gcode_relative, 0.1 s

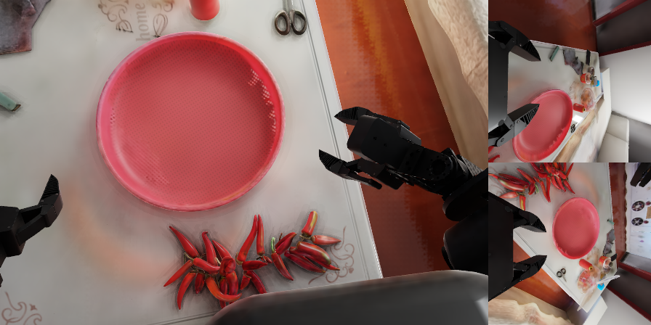R 344 -152 184, 53 43 -73, 78 -58 22, 57. L 375 334 204, 79 -22 -57, -28 -96 -1, 94. Camera 151 33 971, 22 -4 -97, -19 -98 0

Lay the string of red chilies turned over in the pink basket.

T1 G91 G1 X-9.6 Y11.3 Z-3.6 A-1.5 B0.9 C2.8 S55.9
